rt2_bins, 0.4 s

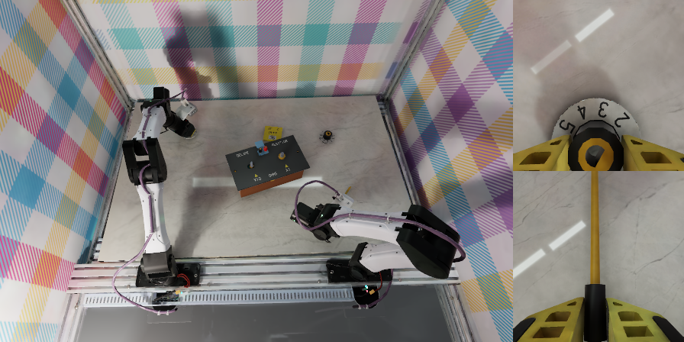R 184 -243 39, 55 -40 -73, -63 -78 -4, 13. L 574 295 29, 34 -32 -88, -63 -77 3, 31. Camera -162 21 959, 49 -1 -87, -2 -100 -1

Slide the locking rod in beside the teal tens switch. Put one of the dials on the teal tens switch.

0 128 150 134 130 129 164 255 106 101 169 124 117 120 255
